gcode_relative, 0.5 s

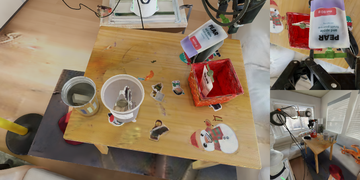R 629 173 235, 11 9 -99, -98 -17 -12, 65. Camera 989 -67 557, -46 0 -89, 1 100 -1

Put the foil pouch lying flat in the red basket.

G91 G1 X26.8 Y48.2 Z29.3 A15.7 B2.3 C0.5 S24.3
